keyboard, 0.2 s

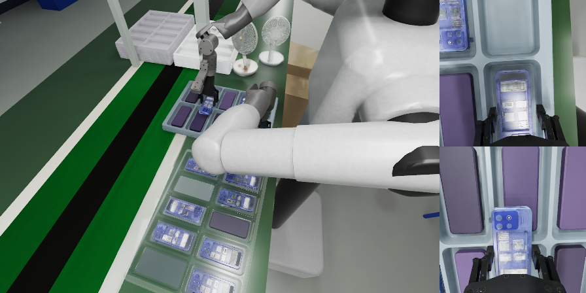R -54 652 723, -6 98 -18, -95 0 31, 55. L 169 671 574, 9 95 29, 96 0 -29, 58. Camera 714, 0 81 58, 100 0 0

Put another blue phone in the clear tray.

R> x40 L> f7 s1
